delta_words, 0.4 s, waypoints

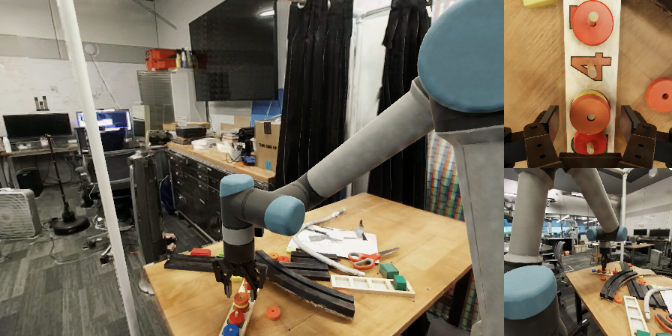R -37 469 559, 0 100 0, 97 0 -25, 53. Camera 524, -1 25 97, 100 2 0

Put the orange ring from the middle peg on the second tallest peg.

R near 2 close 1
